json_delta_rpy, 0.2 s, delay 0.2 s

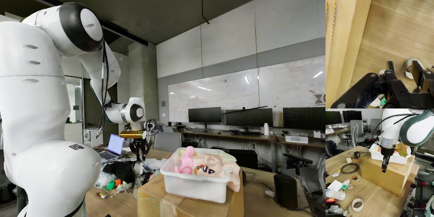R 439 158 333, 4 2 -100, -29 96 1, 29. Camera -99 -391 602, 81 58 1, 58 -81 -5

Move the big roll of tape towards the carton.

{"arm": {"position": {"x": 8.8, "y": 15.6, "z": -18.0}, "rotation": {"roll": -0.2, "pitch": 0.2, "yaw": 2.5}, "grip": 0.37}}
